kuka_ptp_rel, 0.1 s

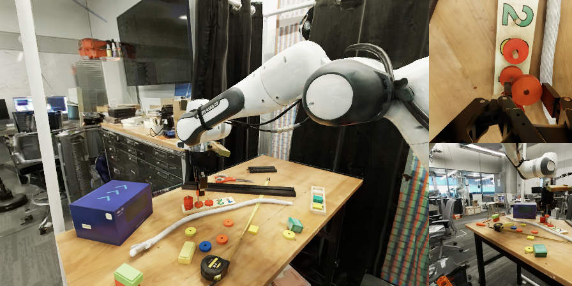R joints 7 35 -8 -84 6 119 -66, 717 4 84, 2 0 -100, -89 45 -2, 35. Camera 125 469 470, 71 -66 -25, -68 -73 -3

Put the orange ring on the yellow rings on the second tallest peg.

PTP_REL {A1 -0.01, A2 -0.05, A3 0.01, A4 -0.12, A5 0.03, A6 0.06, A7 -0.02}
GRIP(21.2)
